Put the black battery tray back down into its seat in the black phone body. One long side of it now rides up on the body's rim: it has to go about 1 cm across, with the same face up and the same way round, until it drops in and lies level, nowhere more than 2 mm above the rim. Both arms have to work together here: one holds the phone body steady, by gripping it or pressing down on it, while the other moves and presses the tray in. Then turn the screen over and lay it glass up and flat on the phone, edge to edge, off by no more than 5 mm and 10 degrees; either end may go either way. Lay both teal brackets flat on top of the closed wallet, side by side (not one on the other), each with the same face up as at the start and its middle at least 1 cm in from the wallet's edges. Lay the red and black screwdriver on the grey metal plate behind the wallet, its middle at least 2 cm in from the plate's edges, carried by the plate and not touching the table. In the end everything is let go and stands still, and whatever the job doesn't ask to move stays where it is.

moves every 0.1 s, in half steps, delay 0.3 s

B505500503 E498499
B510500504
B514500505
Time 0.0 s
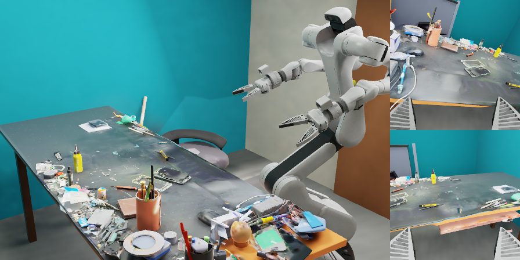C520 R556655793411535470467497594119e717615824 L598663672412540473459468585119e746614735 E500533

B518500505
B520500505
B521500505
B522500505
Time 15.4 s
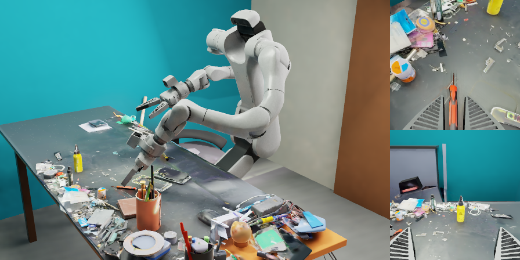C520 R441655722423535447442497582119e587615796 L431703643442580514522499597029e557622611 E500533

L500510500
L502510501
L501512503e499490494
L501514503e497488493
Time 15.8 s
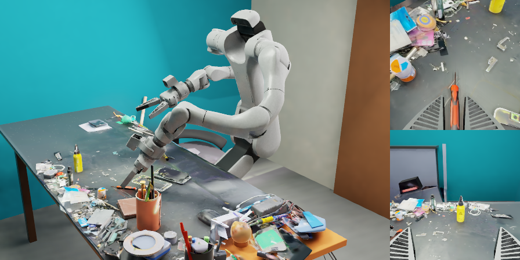C520 R441655722423535447442497582119e587615796 L431705642442580514522499598029e557621610 E500533

L496504492
L499502494
hold
hold
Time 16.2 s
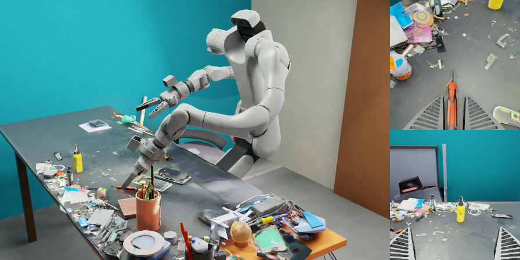C520 R441655722423535447442497582119e587615796 L431707643442580514522499598029e556620610 E500533

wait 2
L502500501500498500495
L499500502500498500495
L501500503502500501494
L502500501500500500494
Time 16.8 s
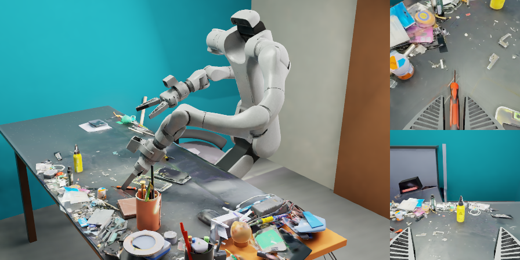C520 R441655722423535447442497582119e587615796 L431707642442580513521499598028e556620610 E500533

L501500498500500500494
L498500499500500500494
L498498499500500500494
L498498499500500500495
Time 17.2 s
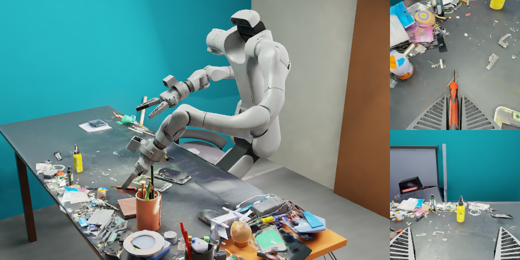C520 R441655722423535447442497582119e587615796 L431708643442580514521499598018e557620610 E500533

L498498499500500500495
L498498499500500500495
L500498500500500500495
L500500500500500500507
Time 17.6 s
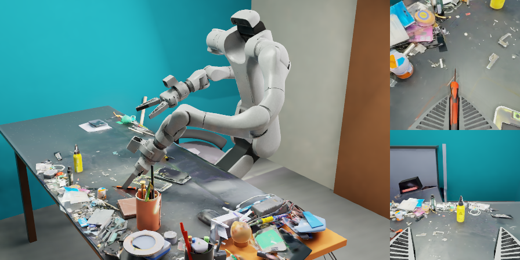C520 R441655722423535447442497582119e587615796 L431708643442580514521499598011e556620610 E500533

hold
hold
hold
hold
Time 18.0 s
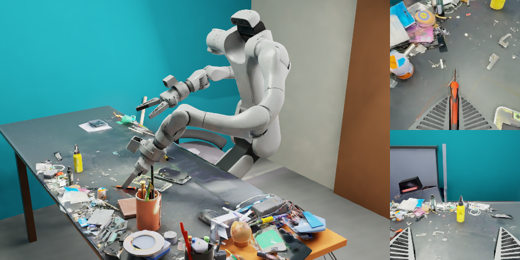C520 R441655722423535447442497582119e587615796 L431707643442580514521499598010e556620610 E500533

hold
R502514516494506491460 L500492500
R505526532488510482460 L500486500
R504534541489512481460 L493466481499494502500
R499536540493512481471e497504501 L485452461497486501500
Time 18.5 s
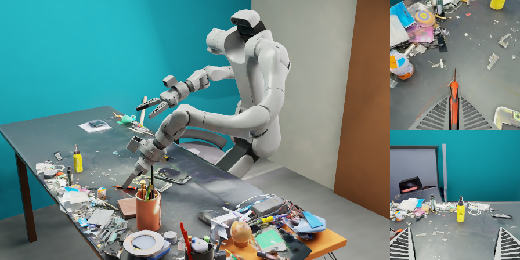C520 R441655722423536447443499582109e587615796 L431707642442580514521499598010e556620610 E500533

R499532533494508484480e490508515 L486456464497486501500
R500532529496506485500 L484470458497484501500e488488497
R498538532497508483500 L481482442496478499500e485486497
R495536533497508483500e482524509 L477482434496476499500
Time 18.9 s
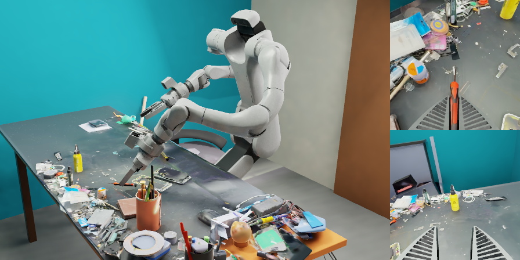C520 R441661729424542450450512586046e588615793 L429700637441580509515500599010e556620609 E500533

R494536534501508484500e472530520 L477484437497476501500
R494542534507506483500 L480492436499474502500
R493536529504504486500 L485496447500476500500
R488534528506504487500 L487502448500476500500e481492504
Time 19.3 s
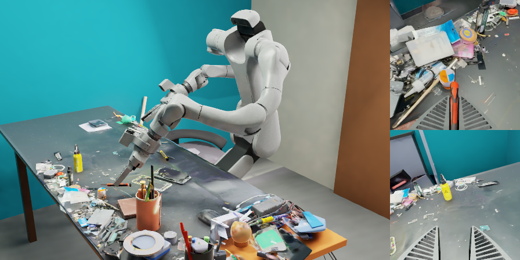C520 R440668736427549453457519588044e585619794 L425696625440580498500503600010e553618610 E500533

R487546534510504485500e445552518 L484504441500472500500e478488504
R488536526508502488500e448542523 L483496438499476502500
R485538526512500489500 L483496446502476501500
R483546532517500485500 L483500436503470502500
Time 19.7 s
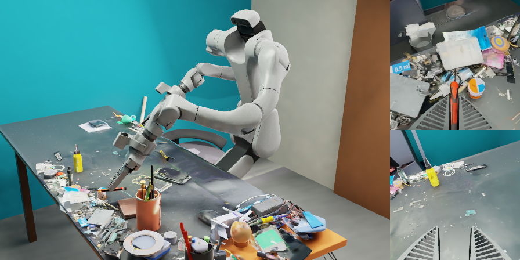C520 R439677743431560459462519591044e577628795 L421695613441580486481503598010e550619612 E500533

R484532521514498490500 L487502455502476501500
R481530518514498493500e438526531 L488508456504476501500
R482538524517498492500e434520538 L487510451504472501500
R482534524516496494500 L488508456503476502500
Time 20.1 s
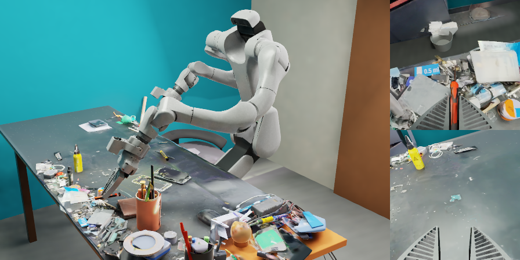C520 R437686749437570465464514592044e565638797 L419696600444579476463503593010e546618613 E500533

R482528512512496496500 L490512472503484502500
R483528511511498495500e456506523 L496516471502486501500
R486526507509498497500e460500531 L495516475500488500500
R487520506508498498500 L496512481499490502500
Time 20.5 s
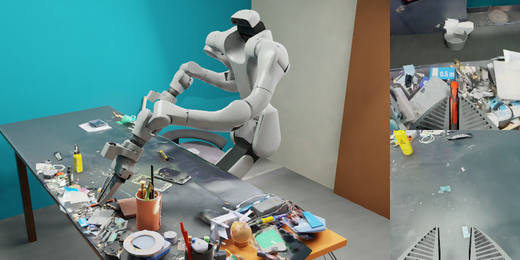C520 R433693754441576472464506593044e554643801 L416698592449580469449500586010e541618616 E500533

R489514502507498497500 L496510485501492503500
R493512500e475490531 L499512487
R497506498e486476546 L500512493500496500500
R502504504 L499508494
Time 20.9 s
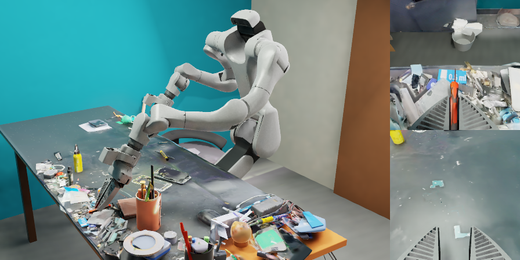C520 R431698756444579477463501593044e548643805 L415701588450580466442499581010e539617618 E500533

R504504501 L499508497
R504504498e492478533 L501510496
R502502497e490472541 L501510496
R503504502 L499506497e496508509
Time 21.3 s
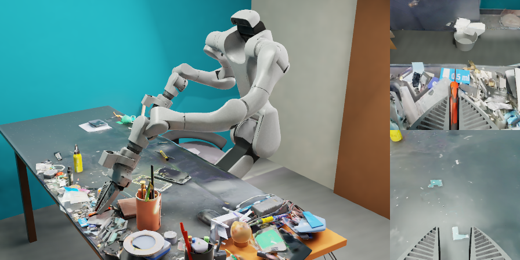C520 R430698756444580477462500593044e545641810 L415703587451580465440498580010e538617618 E500533

R503502499 Le496508509
Re493488517 L503508507
Re493488517 L503506502
L504504498
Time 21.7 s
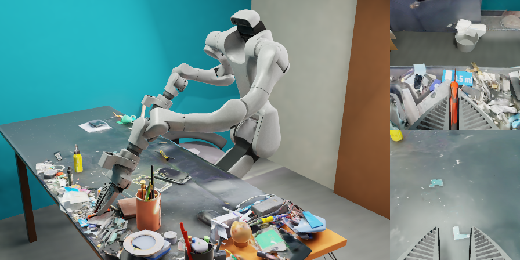C520 R430699756444580477462500593044e544639814 L415704585451579464440498580010e538618619 E500533

L503504499
hold
hold
hold
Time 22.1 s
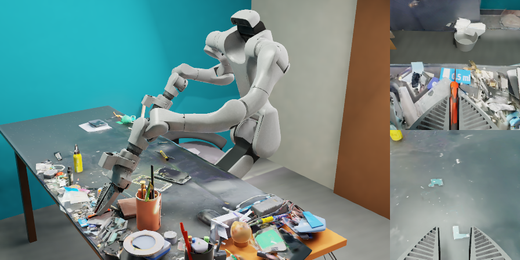C520 R430699756444580477462500593044e543638815 L415704586451580465440498580010e538618619 E500533

hold
hold
R487516494500490500479 L500498500500500500526
R475530491502480501479 L500498500500500500526
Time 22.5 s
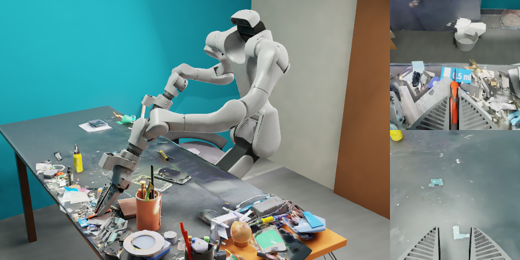C520 R430699756444580477462500593044e543637816 L415705586451580465440499580010e538618619 E500533

R472532498503484499492 L500486500500500500516
R478528497503492499500e471488519 L500474500
R482516498e483492511 L499468502
R487506501 L498470499
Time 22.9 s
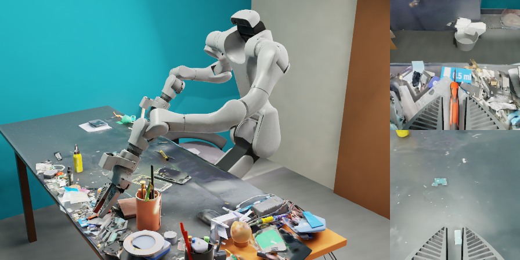C520 R428703754447580473455500589021e540635819 L415704586451580465440499580034e538618619 E500533

R493502503 L498472499
R496502502 L498474499
R497502501 L498478499
L498482499e496504507
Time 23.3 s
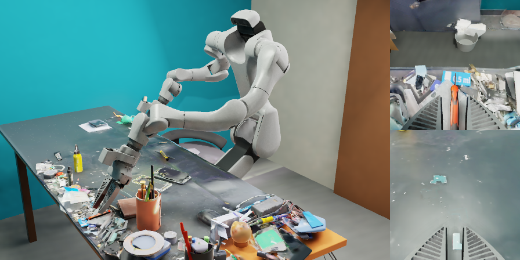C520 R425706754447580472453500588022e536634821 L416700586451580465440499580035e538618619 E500533

R496502502 L497484501e496506509
R496502502 L499492509
R496500502 L498490506
R496502502 L500494500
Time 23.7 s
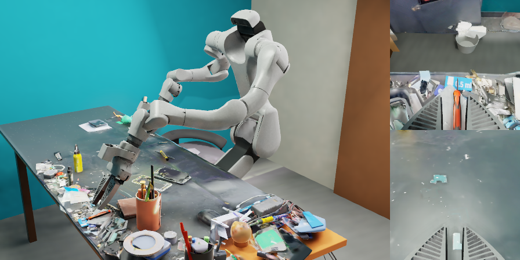C520 R425707754447580472453500588022e536634821 L416696585451580464440499580035e538618619 E500533

R496504502 L499496502
L499496502
L499496502
hold
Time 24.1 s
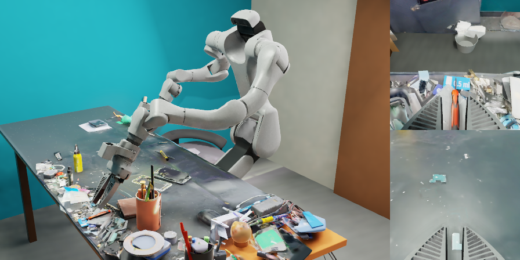C520 R425707754447580472453500588022e536634821 L416695586451580465440499580035e538619619 E500533

hold
hold
hold
hold
hold
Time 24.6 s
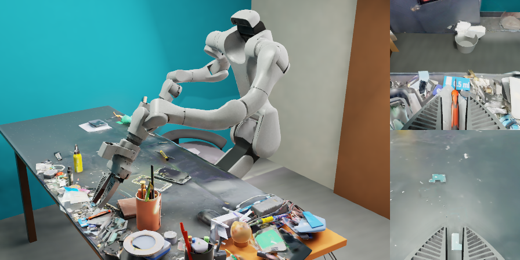C520 R425708754447580472453500588022e536634821 L416695586451580465440499580035e538619619 E500533

R500500500500500500495
R500502500500500500495
R500502500500500500494
R500502500500500500494
R500502500500500500494
R500502500500500500495
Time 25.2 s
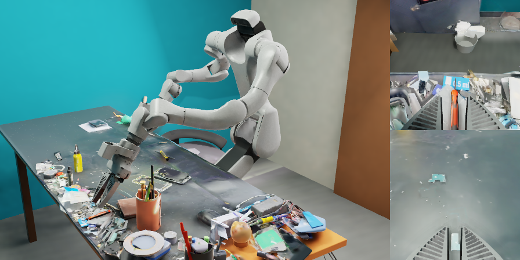C520 R425708754447580472453499588017e536634821 L415695586451580465440499580035e538619619 E500533

R500502500500500500495
R500502500500500500495
hold
hold
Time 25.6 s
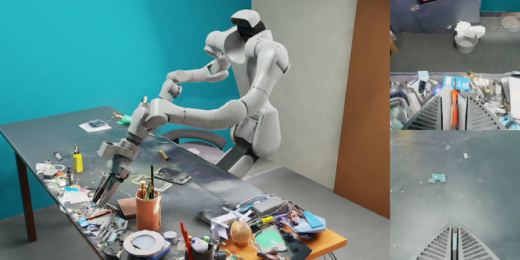C520 R425708754447580472453499588005e536634821 L415695586451580465440499580035e538619619 E500533

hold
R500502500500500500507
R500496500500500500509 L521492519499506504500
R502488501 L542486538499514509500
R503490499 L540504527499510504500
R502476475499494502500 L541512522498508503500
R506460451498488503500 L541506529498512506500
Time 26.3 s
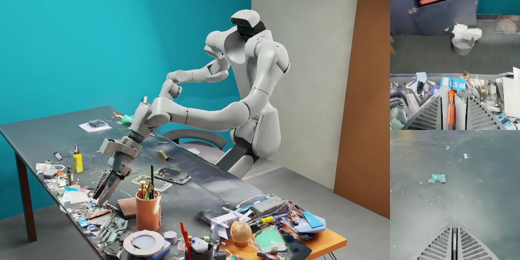C520 R425708754447580472453499588005e536634821 L417691589447578466443497582035e542622619 E500533

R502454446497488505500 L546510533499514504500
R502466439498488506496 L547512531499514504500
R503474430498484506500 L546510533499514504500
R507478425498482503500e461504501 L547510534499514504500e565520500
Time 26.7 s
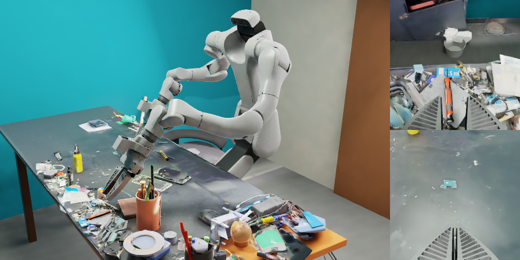C520 R426703748448579469449500586003e534634821 L424691595441575470450495586035e555629617 E500533

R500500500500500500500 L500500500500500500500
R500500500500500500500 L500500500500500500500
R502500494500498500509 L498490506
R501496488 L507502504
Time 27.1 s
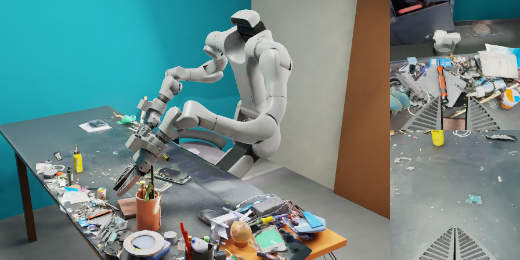C520 R427699737449578464441499581000e529635820 L431691600436573475457494590035e566632616 E500533

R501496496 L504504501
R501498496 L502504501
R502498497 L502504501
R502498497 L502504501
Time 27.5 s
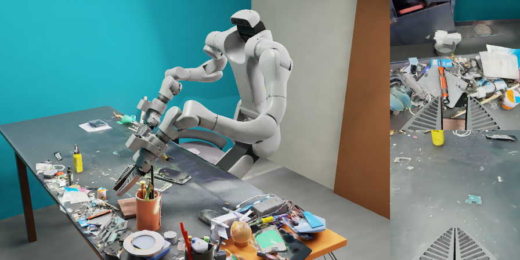C520 R427700737449578464441499581000e529635821 L431690600436572475457493590035e566633617 E500533

R509494523502504494540
R513490542503508488540
R508490549505510489528
R502494533503506492509e487476523
R500498529503508495500e482468531
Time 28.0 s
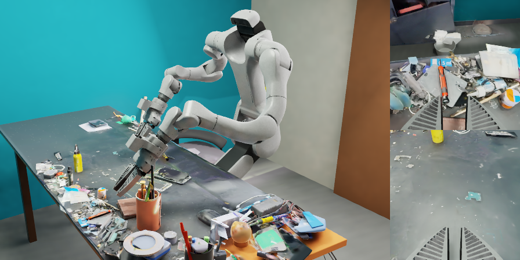C520 R428699739451580465442501582026e528635821 L431690600436573475458493590035e566633617 E500533

R499502533506508494500
R500502529505506496500
R498502525504506498500
R498502521504506498500e487474520
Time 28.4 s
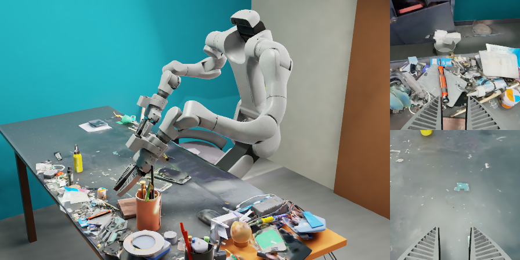C520 R430698746454583469447502585044e526632824 L431690600436573475458493590035e566633617 E500533

R499500519504504498500e483468525
R498500518504504498500
R498502518
R496500517502504497500
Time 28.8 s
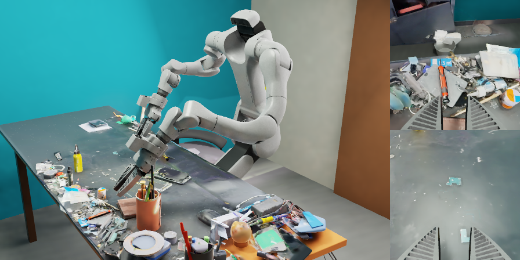C520 R430698749455585473450501586044e524630826 L431690600436573475457493590035e566633617 E500533

R497500515e489482512
R494498508e492484512
R497500505
R498500503
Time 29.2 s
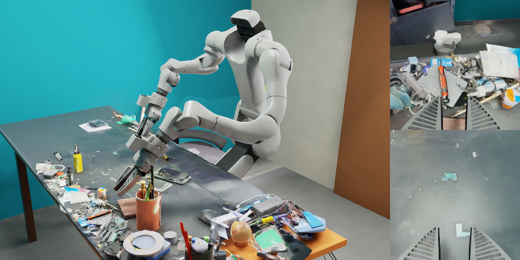C520 R431699752457587475451501587044e522627827 L431690600436573475457493590035e566633617 E500533

R496498502
R496498502
R496498502
hold
hold
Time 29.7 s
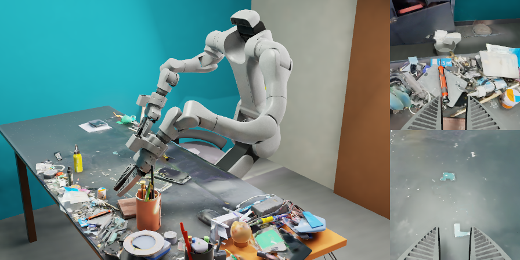C520 R430699752457587475451501587044e521625829 L431690600436573475457493590035e566633617 E500533

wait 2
R491514496500494500495
R483526493502490501495
R483528493502488501494
R490516493500492500494
R495516497500496500494
R495518497500496500494
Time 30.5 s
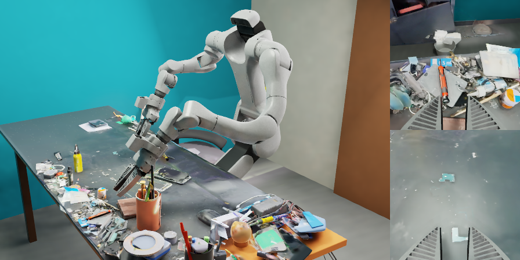C520 R428701752457587474448500585038e520625828 L431690600436573475457493590035e566633617 E500533

R493514496500498500494
R493512496502498501494
R495506497
R498506496
